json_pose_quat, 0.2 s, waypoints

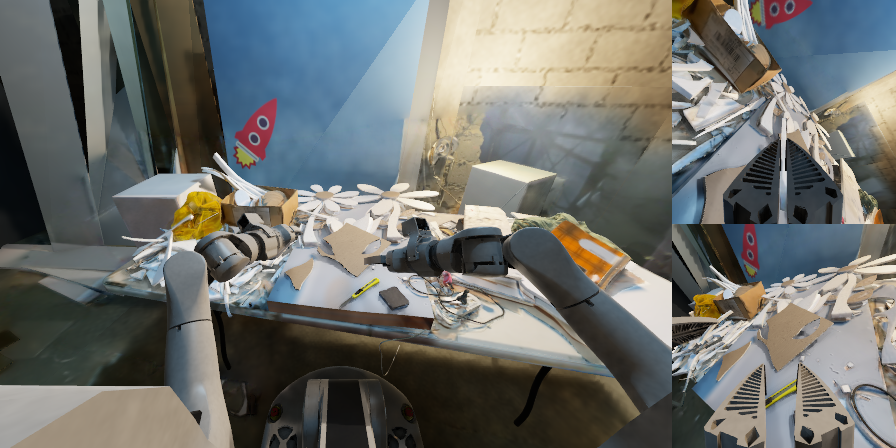R 320 -99 141, 67 40 -63, 29 -92 -28, 56. L 418 149 177, 86 -30 -41, 13 -65 75, 8. Base. Camera -236 26 601, 86 0 -51, 0 -100 0
{"right": {"position": [0.320, -0.099, 0.141], "rotation": [0.188, -0.899, -0.079, -0.387], "gripper": 0.056}, "left": {"position": [0.418, 0.149, 0.177], "rotation": [0.329, 0.799, 0.259, 0.432], "gripper": 0.008}, "base": [0.000, 0.000, 0.000]}

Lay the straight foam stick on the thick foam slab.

{"right": {"position": [0.349, -0.080, 0.157], "rotation": [0.254, -0.884, -0.021, -0.393], "gripper": 0.032}, "left": {"position": [0.426, 0.136, 0.182], "rotation": [0.371, 0.780, 0.272, 0.424], "gripper": 0.006}}
